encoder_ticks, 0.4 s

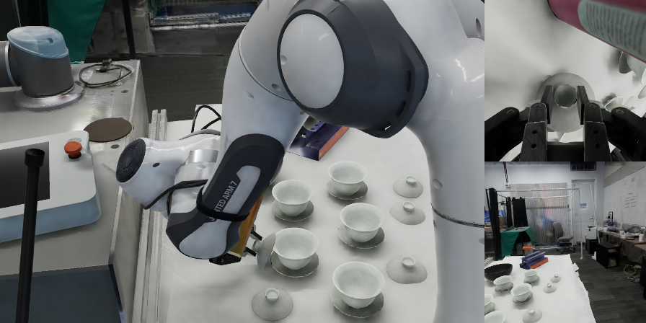R joints 28 22 11 -124 -58 127 20, 494 248 52, 37 -48 -80, 77 -33 55, 25. Camera -253 203 732, 83 6 -55, 5 -100 -4
2369,2299,2174,642,1391,3492,2281,25

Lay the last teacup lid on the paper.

2330,2254,2188,618,1473,3573,2223,0
